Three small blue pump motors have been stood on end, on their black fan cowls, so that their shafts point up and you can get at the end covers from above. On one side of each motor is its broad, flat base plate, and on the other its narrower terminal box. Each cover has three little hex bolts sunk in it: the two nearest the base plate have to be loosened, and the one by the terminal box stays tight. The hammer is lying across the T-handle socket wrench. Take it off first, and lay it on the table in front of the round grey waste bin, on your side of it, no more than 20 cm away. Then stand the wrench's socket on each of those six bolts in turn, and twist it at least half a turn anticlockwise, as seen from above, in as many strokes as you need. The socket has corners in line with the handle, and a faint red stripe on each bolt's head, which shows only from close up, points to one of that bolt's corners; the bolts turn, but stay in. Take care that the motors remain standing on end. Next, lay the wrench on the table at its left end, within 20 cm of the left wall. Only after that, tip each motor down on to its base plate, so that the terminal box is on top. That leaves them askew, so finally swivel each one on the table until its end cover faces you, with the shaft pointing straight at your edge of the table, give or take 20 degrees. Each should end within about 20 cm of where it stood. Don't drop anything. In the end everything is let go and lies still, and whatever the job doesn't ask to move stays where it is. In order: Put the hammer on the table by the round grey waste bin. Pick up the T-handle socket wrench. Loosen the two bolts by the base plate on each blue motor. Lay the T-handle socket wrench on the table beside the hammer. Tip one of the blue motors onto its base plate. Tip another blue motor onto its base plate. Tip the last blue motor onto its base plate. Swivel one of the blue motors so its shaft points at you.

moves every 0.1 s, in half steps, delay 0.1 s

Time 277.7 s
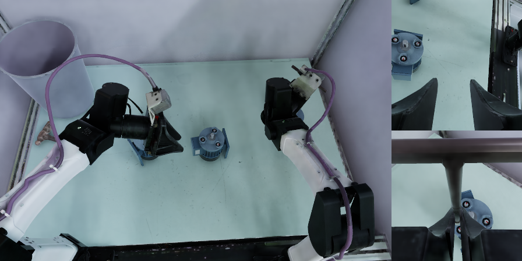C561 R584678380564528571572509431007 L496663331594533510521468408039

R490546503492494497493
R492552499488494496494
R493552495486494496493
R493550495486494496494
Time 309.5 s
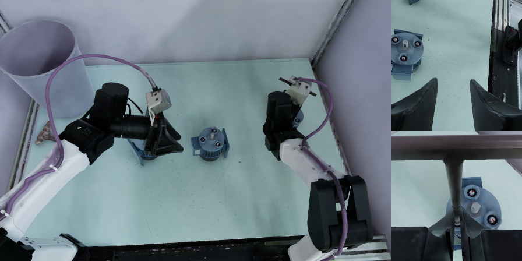C561 R582692381546534582587499451007 L496663331594533510521468408039

R481482508506440499494
R481476508508440497494
R479470507511440495494
R479464507515440496494
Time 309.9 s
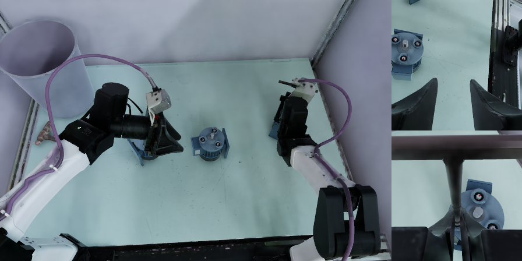C561 R581692381524535591597501475007 L496663331594533510521468408039

R479456505517440494493
R479474507511440495494
R479490507504438497494
R479490505504440497494
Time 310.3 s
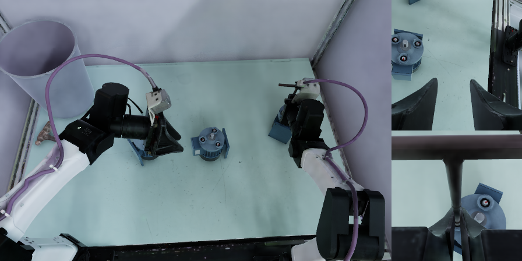C561 R581692381500535594600502499007 L496663331594533510521468408039

R481490504504440497494
R484490502504440497494
R484492500504440497494
R484494496503440496494
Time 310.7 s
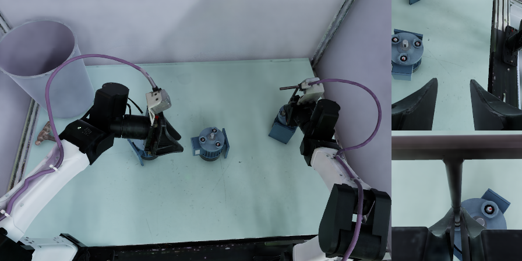C561 R580692381477534591597503524007 L496663331594533510521468408039

R485494494502440498494
R485496490502440498494
R487498488502440500494
R486498484502442500494
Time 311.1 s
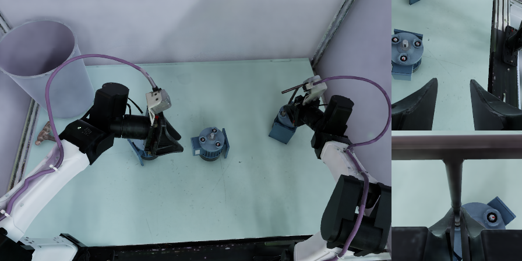C561 R579692381455533583588503547007 L496663331594533510521468408039

R488500482500442502494
R487500478499442504494
R487500474499442506494
R489498474499446506494
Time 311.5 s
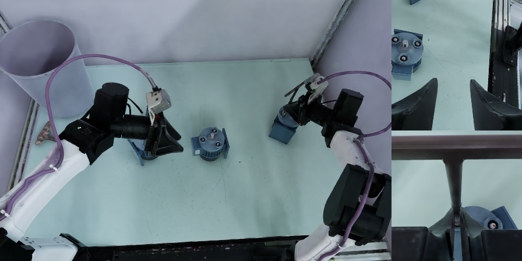C561 R579692380435533569574504567007 L496663331594533510521468408039

R491496475499452508494
R491494477499458508494
R491490477501462508493
R491488479503466508493
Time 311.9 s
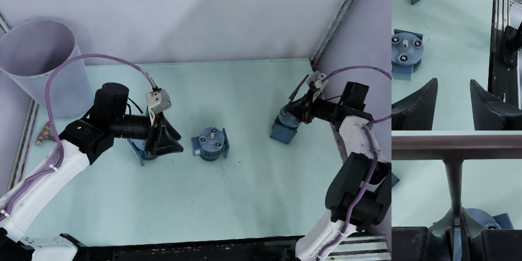C561 R579692379423533555560506580007 L496663331594533510521468408039

R489486478503468510494
R490484483503470510494
R492480487504474513494
R493480491507478511494
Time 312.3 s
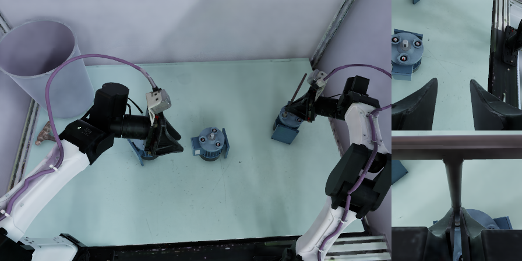C561 R579692379417533544549507587007 L496663331594533510521468408039

R495478495509484511493
R498478500509490509494
R499478506509494509494
R497476504509506511494
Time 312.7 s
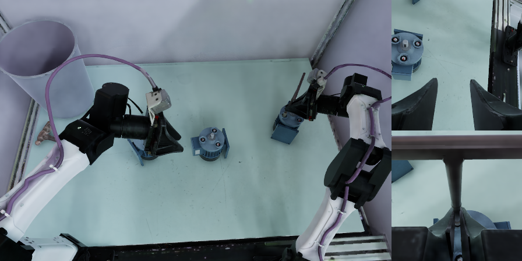C561 R579692379414533539544506590007 L496663331594533510521468408039

R494474501506516513494
R492448497513516510494
R494422497518512500494
R490400497522504499493
